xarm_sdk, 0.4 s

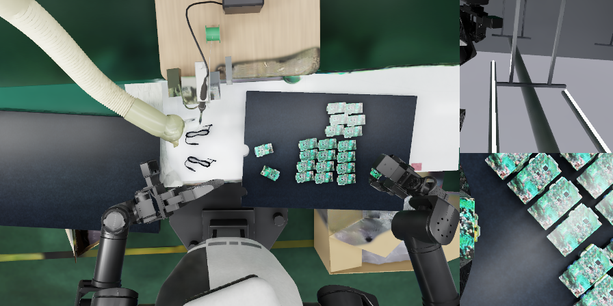R 223 -479 96, 5 7 -100, 81 -59 1, 56. L 221 29 283, 38 -85 38, 0 41 91, 60. Camera 453 -4 1176, -16 0 -99, -1 -100 0
right.set_servo_cartesian([223.0, -478.7, 96.4, 179.7, -4.9, 54.1])
right.set_gripper_position(514)
left.set_servo_cartesian([221.4, 29.4, 283.1, 67.7, 9.0, 20.2])
left.set_gripper_position(551)

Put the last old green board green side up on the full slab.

right.set_servo_cartesian([222.5, -479.1, 72.5, 179.7, -4.9, 54.1])
right.set_gripper_position(140)
left.set_servo_cartesian([221.3, 29.5, 283.2, 67.7, 9.0, 20.2])
left.set_gripper_position(554)
